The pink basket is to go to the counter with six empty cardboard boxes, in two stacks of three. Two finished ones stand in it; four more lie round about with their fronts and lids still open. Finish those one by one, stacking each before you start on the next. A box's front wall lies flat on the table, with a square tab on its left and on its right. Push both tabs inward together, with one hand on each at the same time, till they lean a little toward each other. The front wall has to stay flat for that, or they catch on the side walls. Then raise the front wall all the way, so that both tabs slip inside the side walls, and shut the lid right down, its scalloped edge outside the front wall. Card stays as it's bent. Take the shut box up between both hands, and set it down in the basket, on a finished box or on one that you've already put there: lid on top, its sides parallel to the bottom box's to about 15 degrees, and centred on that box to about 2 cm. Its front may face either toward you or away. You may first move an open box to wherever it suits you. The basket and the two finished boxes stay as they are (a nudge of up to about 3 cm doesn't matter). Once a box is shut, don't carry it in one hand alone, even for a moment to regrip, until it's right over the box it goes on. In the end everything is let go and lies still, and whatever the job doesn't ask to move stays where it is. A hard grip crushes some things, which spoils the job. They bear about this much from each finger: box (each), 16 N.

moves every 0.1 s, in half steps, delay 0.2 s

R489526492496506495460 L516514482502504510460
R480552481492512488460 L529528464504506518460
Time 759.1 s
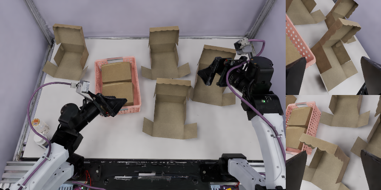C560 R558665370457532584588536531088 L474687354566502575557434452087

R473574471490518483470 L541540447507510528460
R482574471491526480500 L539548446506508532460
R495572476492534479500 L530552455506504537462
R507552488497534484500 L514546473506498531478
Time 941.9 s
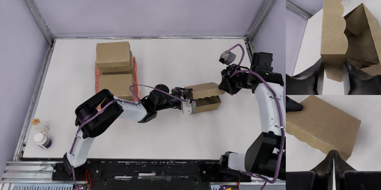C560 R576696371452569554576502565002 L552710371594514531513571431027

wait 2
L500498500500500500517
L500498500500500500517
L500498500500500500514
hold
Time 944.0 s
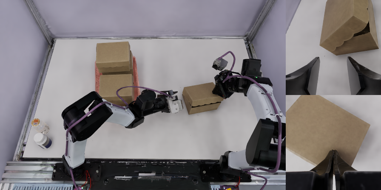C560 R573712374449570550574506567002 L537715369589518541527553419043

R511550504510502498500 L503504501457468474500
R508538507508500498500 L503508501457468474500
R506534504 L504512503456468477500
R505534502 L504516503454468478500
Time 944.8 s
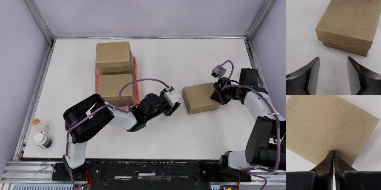C560 R574719373448567553574505567002 L535719368578523558556514418043

R537460489489506510500 L518510509456466477500
R554460507481508520500 L518514509457468478462
R564474518474506530500 L517520508458468482462
R553500508472504531500 L516518506466476485474
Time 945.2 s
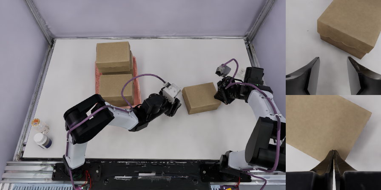C560 R578715373449567554576507564002 L535720368572528564567494426037

R547528500470502534500 L516520506467476487500
R539536499472500535500 L516520506467476487500
R537532507478500533500 L517516508470478488500
R524552504478504533500 L517514508469478486500
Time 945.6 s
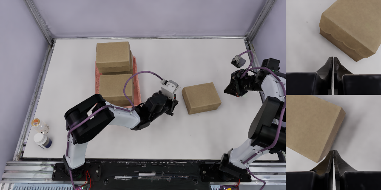C560 R589715378443566548578524558002 L536722369567534566574478437001

R499564498479504534500 L516516506467478487500
R488564497480504532500 L516516506470478488500
R472564507480506534500 L517516508470476488500
R462554513481508531500 L513516509471476490500
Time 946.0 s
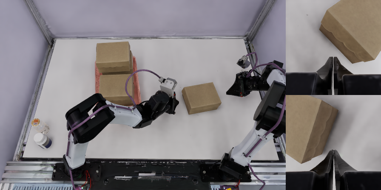C560 R594724380435563542574542552002 L536724369563540567578466447001

R457544521485510529500 L513516509473478489500
R460532519489508523500 L513514509478482491500
R469516510492506517500 L513516509473478490500
R483506501494506512500 L515518513468474489500
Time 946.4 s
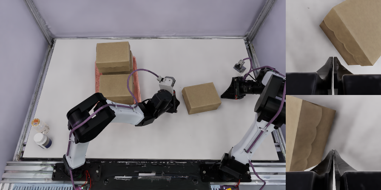C560 R590734382428559538570556546002 L537725369559545567580456459001

R488502494496504511500 L517524518470474488500
R489504492495504509500 L516530519475478490500
R489504490495502509500 L513536518480482494500
R490504489494502507500 L511532519485484496500
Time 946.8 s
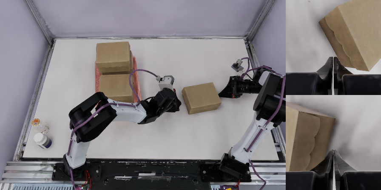C560 R589734384427557539569558544002 L539727370556550566580448471001

R490506487494502507500 L515522522488486494500
R492506488495500504500 L515516522490488494500
R493506490 L515516522490488494500
R498502496 L513518523491488495500
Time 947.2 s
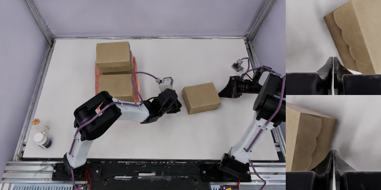C560 R588734384426555539568560543002 L540732370554555564581445479001

R498502496 L511512519494490496500
R498502496 L510508517496492497500
R498502496 L510502515496494497500
L510500515498494496500
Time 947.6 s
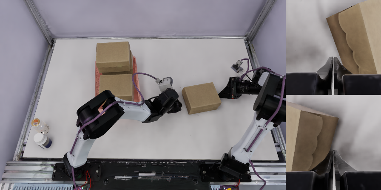C560 R587735383426555539567561542002 L541734371553556564581443484001

L510502515
L509502514
L508502512
L504500509
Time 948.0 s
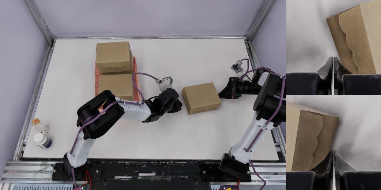C560 R587735383426555538567561542002 L541734372552556564580442485001

L501500506
hold
L496502502
hold
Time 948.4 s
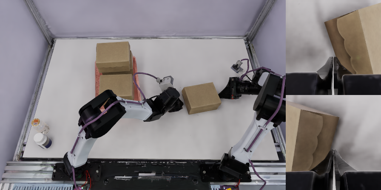C560 R587735383426555538567561542002 L542734373552556564580441486001

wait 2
R489500496 L511500504
R479498492500498500500 L521498508501498502500
R464494490 L534494511
R461484496 L542488509
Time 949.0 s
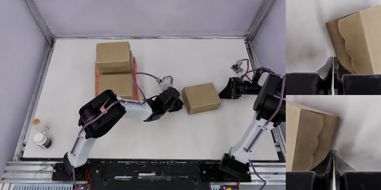C560 R586735382425555537567562542002 L542734373551556565580442487001

R469476504507500497500 L535490503
R473470508509502496500 L537488498499502498505
R474474506 L537486489499504494505
R473476499 L537486485498506492505
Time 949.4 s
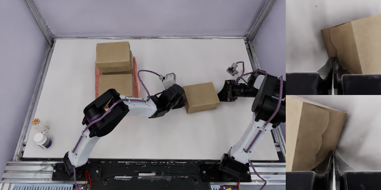C560 R583737380426556537567561543002 L545734377547558567583445490001

R475476499499500507500 L536484483499508489500
R474476497497498508500 L536484483501508488500
R473462495497498508500 L535464481501508488500
R471450496497498508500 L533444482500510487500
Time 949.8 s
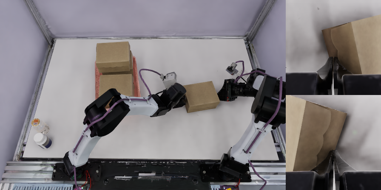C560 R583737381428557539569558543001 L545734378544559567584447491001

R465424492497500508500 L525418482501510488500
R458402491497502508500 L518392483502512486500
R440382486495502509500 L499360479501514484500
R429372485495504509500 L486328480504516480500
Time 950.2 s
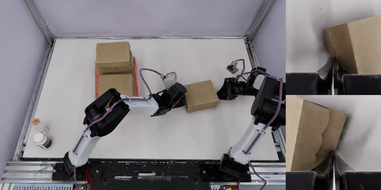C560 R582732381428557540569557544001 L544734378542561567586449492001

R445404486494504510500 L498338486507516477500
R434410482491506509500 L487348477507520477500
R426416480489506510500 L481362469504522476500
R407408476488506508500 L462364463503524479500
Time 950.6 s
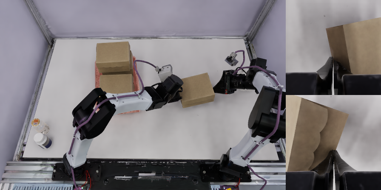C560 R575716380429556542570556545001 L537720379540562567587451494001

R394398473491506509500 L450356460504526476500
R389404471491510509500 L445358458504526476500
R388414473489510510500 L444370456504528476500
R395430479491512509500 L450390455502530477500
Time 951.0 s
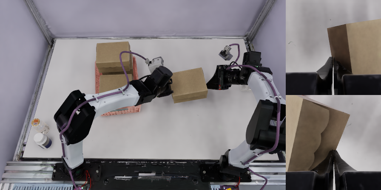C560 R563703378429557542571556543001 L525707378540562567587451493001

R402438484493512508500 L460408453501532479500
R419444496497512508500 L475428448500532480500
R420444505503512507500 L476442445498534481500
R419440512508512507500 L470450441496536482500
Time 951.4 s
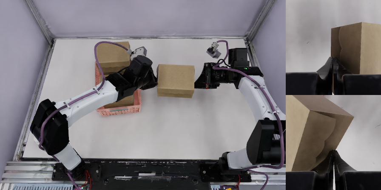C560 R547694372430559540571559538001 L510692379542559569586449492001

R420436518512510507500 L470458441495536485500
R419428525519512507500 L464464442496538486500
R420422536523514507500 L458472440495538489500
R421414544528516507500 L457488441492536493500
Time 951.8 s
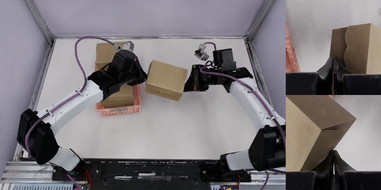C560 R535693367431563535572562531001 L499684379545556569583446490001

R419414549529518506500 L450492446492534493500
R417416555530520508500 L445492449493534494500
R421424557530520508500 L446498451493534494500
R417432564528520509500 L440506453494534496500
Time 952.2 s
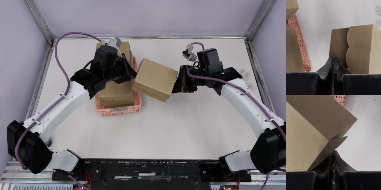C560 R523690364432564535573561530001 L488679378550556567582444486001

R417440568528522507500 L437512455494534496500
R420444569528524507500 L439516456495532498500
R416448571528524509500 L439520460495532498500
R417452572527526510500 L436524464496532497500
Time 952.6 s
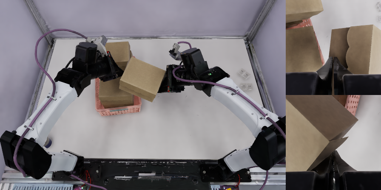C560 R510688363433564536574560530001 L476678378553556564580443483001

R422454574527526510500 L438524467496530497500
R425456575525526510500 L444528471496528497500
R436456575526526512500 L457532474496528497500
R445454575526524512500 L468532480496526497500
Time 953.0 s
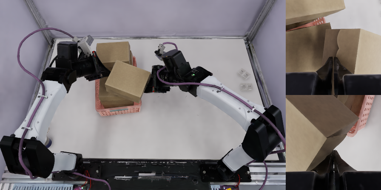C560 R498689364435565538576559529001 L463679378556556561579443479002

R452452571526522512500 L475530481496526495500
R459448568526520512500 L484522481497522495500
R465448565527520514500 L491514480500520496500
R470448563526518512500 L496508482502518495500
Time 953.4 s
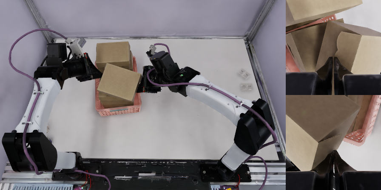C560 R490692366437566541577558526001 L454683379559558557579443477002

R472448562524518513500 L499506483502518495500
R471448560524516513500 L497506484499516494500
R470450558524516513500 L499506485499516494500
R470452558524514513500 L499504485499516494500
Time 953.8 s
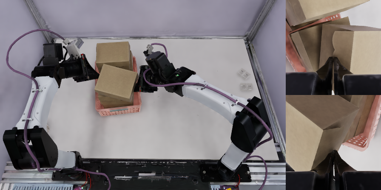C560 R488693368438566543578557525001 L451685380560558556578443475002

R474450557524514513500 L504498485501516493500
R477450555524514513500 L508494483503514492500
R481448553524514513500 L513490481502514490500
R483446552522512514500 L514490482502514490500
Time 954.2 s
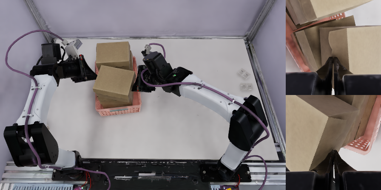C560 R486693369439565544578557524001 L449687380560559554578444474002

R485446552522512514500 L516490482500512491500
R485446552522512514500 L516490482501512493500
R485446547522512514500 L516492482501512493500
R486450540519508513500 L515492484498510492500
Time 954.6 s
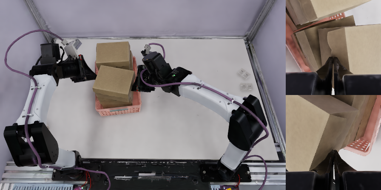C560 R485693370439565546579557524001 L448687380561558554578444473002

R484456532515506513500 L516492483498508492500
R482464524513502514500 L516492483497506493500
R480470514510498513500 L516494486497506493500
R478476504508496512500 L516494486497506493500
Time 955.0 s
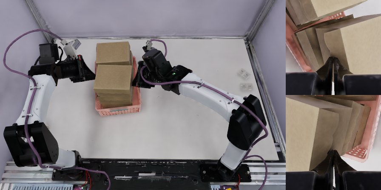C560 R486690374442562553580555523001 L448687380562557554578444471002

R477480498505494511500 L516494488497506493500
R476480496505494511500 L516492488498506492500
R476482496503492512500 L515492490498504492500
R476482496503492512500 L515492490498504492500
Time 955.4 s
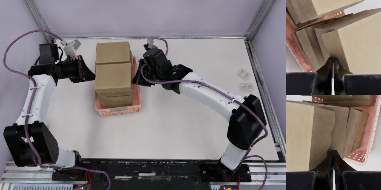C560 R487689376443561555580555522001 L448687379562558553577444471002

R477482493503492512500 L515492490499504494500
R477482493502492510500 L515492490499506494500
R476482491502492510500 L515492490499506494500
R476482491502492510500 L515492490499504494500
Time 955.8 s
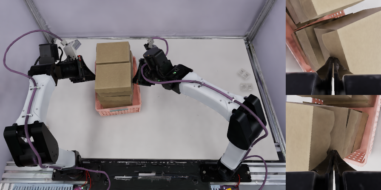C560 R487689376443561556580555522001 L448687379562558553577444471002

R474492492502492508500 L516498492497504493500
R474502492499492507500 L515504495494504492500
R473514495498492505500 L516514497492504493500
R471520496495492504500 L515520499489504492500
R471520494495492504500 L515524499487504491500
R472508493499492507500 L515522499488504493500
R473504489499490507500 L514518498489504492500
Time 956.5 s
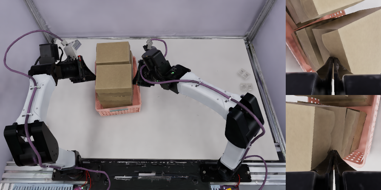C560 R487693377445563555582554521001 L448688379562558553577443472002

R473510486496490506500 L516516497489504492500
R471516485495490504500 L516516497489504492500
R471522485494490505500 L519518498489506492500
R471528485493490503500 L519520498489506492500
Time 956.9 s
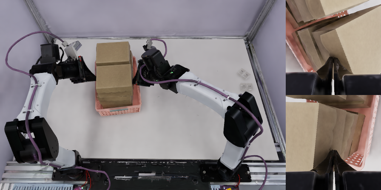C560 R486693378445563555582554520001 L447690380562559551577442474002

R473528484493490503500 L521516497489506492500
R474528482492488502500 L521516492489506492500
R473530480492488502500 L521516492489506492500
R475530479492488502500 L522516490489506492500
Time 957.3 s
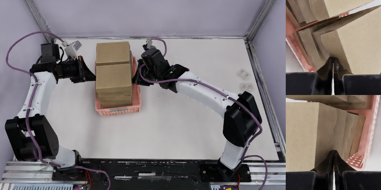C560 R486693379445562556582554520001 L447691381562560551577442474001

R474530477492488502500 L522516490489506492500
R474530477492488502500 L522516490489506492500
R474530477492488502500 L522516490489506492500
R474530477492488502500 L522516490489506492500
R474530477492488502500 L522516490489506492500
R505532478491494500500 L504516489489500492500
R534534479489498501500 L486518489489494492500
R541536479488500499500 L481518489489492492500
R552512489488498499500 L461508496491492495500
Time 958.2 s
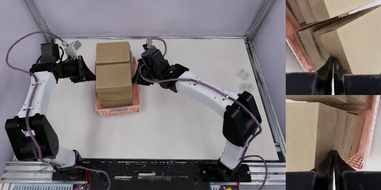C560 R486693380445562556581554520001 L447691381563559551577441475001

R561482502491498495500 L439500502492492502500
R566468500492498493500 L427490504494490505500
R563462488492496493500 L429480505499494507500
R576456455493492490500 L427470477500496509500
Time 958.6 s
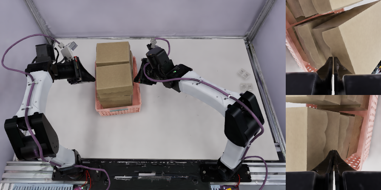C560 R490693382443561556580558518001 L444689379566557549573435477002

R594456431490490489500 L420464456497498508500
R618448418490492487540 L403454435495498509540
R632450409489492485540 L397448423494500510540
R603490418485492483540 L430474436492502506540
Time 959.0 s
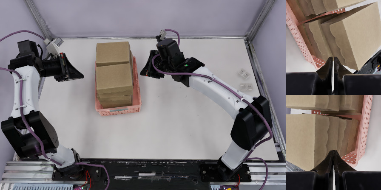C560 R497682382442558558578560519007 L433681377565556552573436478008

R566532433482490480540 L466500452489504505540
R533564449477490480540 L494522468486506504540
R522578458476490478526 L497524484489504505526
R520574462477492480507 L492524493492502506506
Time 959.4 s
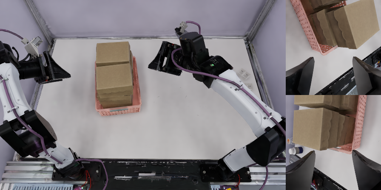C560 R510668377441554561577561521070 L422673370564556553574437478071

R519572465478492482500 L489522496492500506500
R519564469481494483500 L488522499494500505500
R515546475485496487500 L488518499494498505500
R510524484492498493500 L490516498494498507500
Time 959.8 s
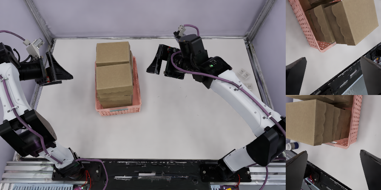C560 R511673374443559556579558520086 L423673368565556551573436477086

R505508491 L492512497496498506500
L495510498
R500496500 L496506500
R499494503 L497504499
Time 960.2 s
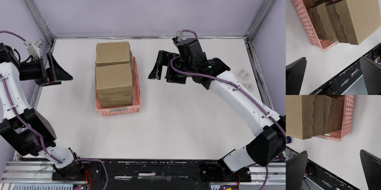C560 R512678371445565552582555518086 L422675368564558550575437479086

R499494503
R498494501
R499494503
R499494503
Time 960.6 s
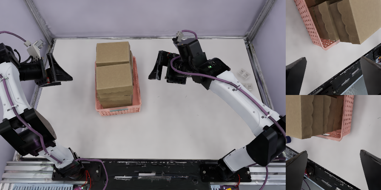C560 R512678371445565552582555518086 L422676368563560549575437480086

R499494503
R498494501
R499494503
R499494503
R501494502
R498494501
R500496500
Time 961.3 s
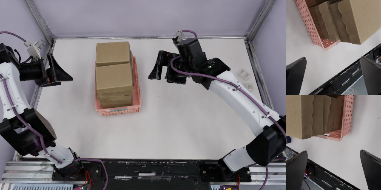C560 R512678371445565552582555518086 L422676368563560550575437479086

hold
hold
hold
hold
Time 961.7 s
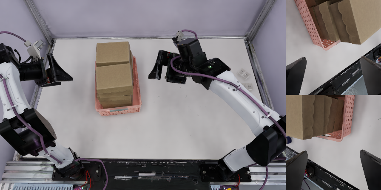C560 R512678372444564552581555518086 L422676368563560550575437479086

hold
hold
hold
hold
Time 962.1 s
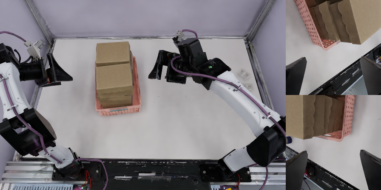C560 R512677371444564553581555519086 L422676368563560550575437479086

hold
hold
hold
hold
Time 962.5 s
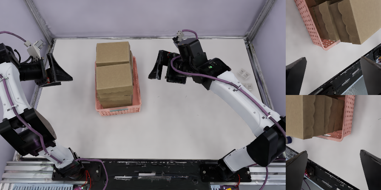C560 R512677371444564553581555518086 L422676368563560550575437479086

done
